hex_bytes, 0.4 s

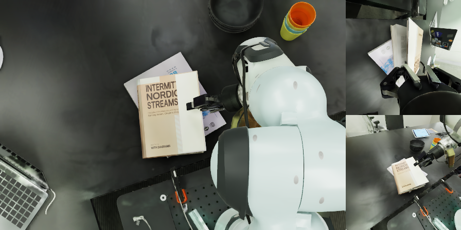R 64 1088 224, -75 66 -4, -66 -75 -4, 47. Camera 1190, 0 98 18, 100 0 0

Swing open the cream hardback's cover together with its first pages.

7F48F07D48117FE7F4883
